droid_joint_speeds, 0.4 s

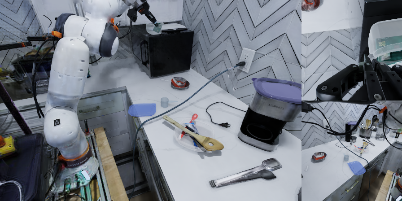R joints 2 25 55 -66 -55 110 66, 651 427 404, 67 2 -74, 14 98 16, 7. Camera 125 -547 544, 35 75 -56, 89 -45 -4

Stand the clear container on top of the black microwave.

[0.01, 0.00, -0.01, 0.00, -0.01, 0.00, 0.02, 0.70]
